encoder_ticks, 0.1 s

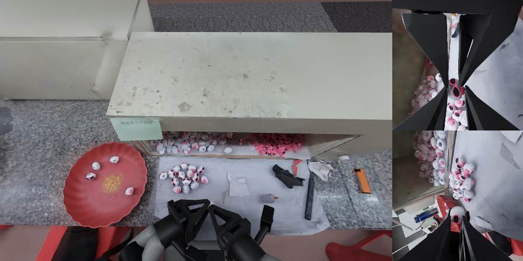R joints -11 54 -65 -130 127 -28 10, 360 6 86, 66 55 -50, -51 -16 -85, 15. L joints 16 53 -23 -125 -35 -18 -20, 370 25 74, 47 -81 -36, -64 -3 -77, 23. Camera 371 44 538, 43 2 -90, 2 -100 -1
1924,2665,1306,570,3491,1724,2162,15,2224,2647,1788,624,1650,1844,1823,23

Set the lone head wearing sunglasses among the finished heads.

1925,2689,1296,541,3484,1715,2163,15,2226,2646,1790,631,1650,1836,1828,18
